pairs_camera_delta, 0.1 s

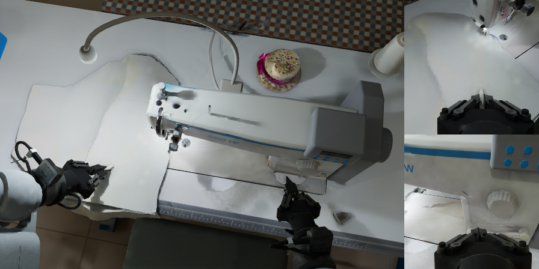R 197 104 993, -8 -59 80, 100 -8 3, 0. L -230 86 1037, 43 -13 89, 68 69 -23, 10. Camera 1059, 0 -31 -95

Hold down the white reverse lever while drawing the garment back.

R: position x=+0 y=+0 z=+0 rotation rx=-0.1 ry=+0.0 rz=+0.0 | L: position x=+3 y=-17 z=+6 rotation rx=+0.0 ry=+0.0 rz=-0.1 grip=-10
